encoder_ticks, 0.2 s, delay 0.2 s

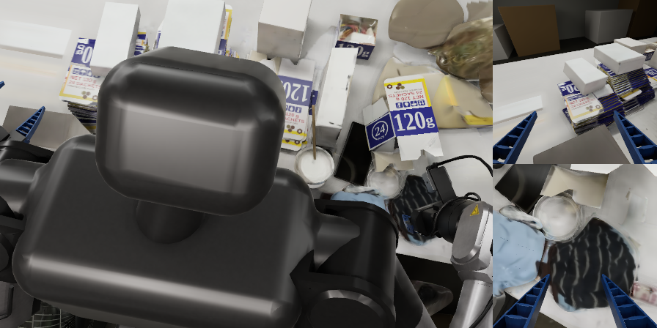R joints 29 -43 -27 -110 115 -71 45, 194 -449 52, 30 16 -94, 48 -88 0, 69. L joints 29 15 55 -108 -70 -76 -12, 236 422 223, 90 -35 -28, -36 -93 -1, 101. Camera -73 -101 1063, 29 5 -95, 18 -98 0
2382,1562,1742,791,3353,1237,2562,69,2380,2216,2671,816,1254,1182,1910,101

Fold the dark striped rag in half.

2429,1607,1796,759,3400,1301,2564,26,2380,2216,2671,816,1254,1182,1910,101
